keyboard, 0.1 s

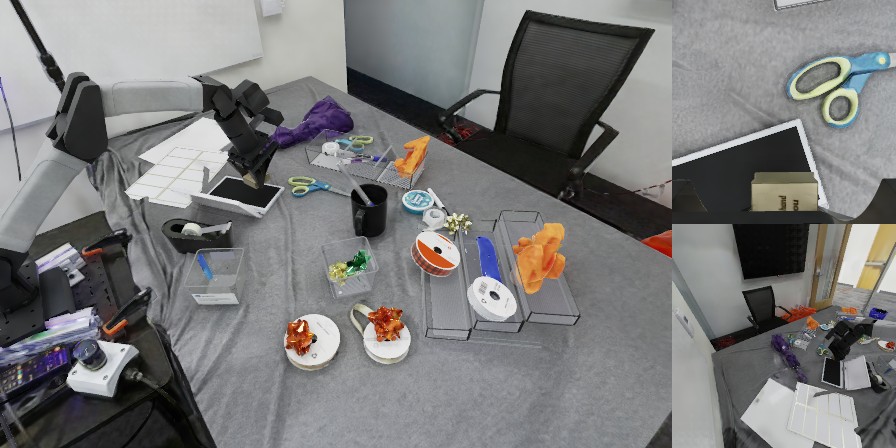R -247 554 788, 22 94 26, 77 0 -63, 46. Camera 623, -4 67 74, 100 6 0

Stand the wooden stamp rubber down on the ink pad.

> a8 f2 w6 q1 x11
